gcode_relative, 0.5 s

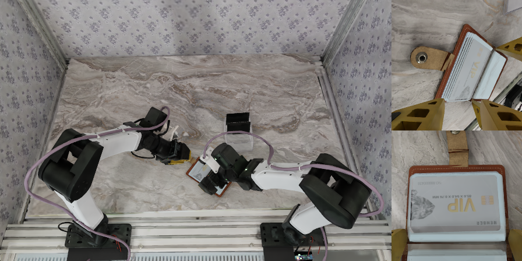R 207 -57 25, 35 44 -83, 80 -61 1, 91. L 240 36 58, -9 -69 -71, -8 -71 70, 29. Camera -166 -7 970, 50 0 -87, 0 -100 -1

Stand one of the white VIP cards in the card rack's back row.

T1 G91 G1 X1.8 Y2.2 Z-5.1 A-0.1 B0.1 C0.1 S91.2
T2 G91 G1 X0.0 Y0.0 Z0.0 A0.0 B0.0 C0.0 S27.9
